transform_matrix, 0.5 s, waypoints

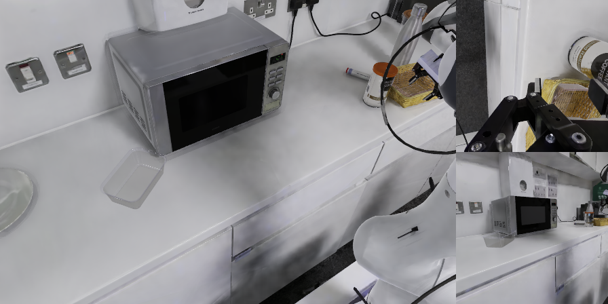R 378 -507 131, 40 -9 -91, 91 11 39, 58. Camera -54 444 741, 59 -38 -71, -53 -85 0
matrix: -0.065 0.913 0.404 0.378 0.990 0.109 -0.088 -0.507 -0.124 0.394 -0.911 0.131; gripper: 0.058

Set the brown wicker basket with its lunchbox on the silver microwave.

matrix: 0.131 0.952 0.278 0.400 0.991 -0.124 -0.043 -0.649 -0.006 0.281 -0.960 0.106; gripper: 0.088
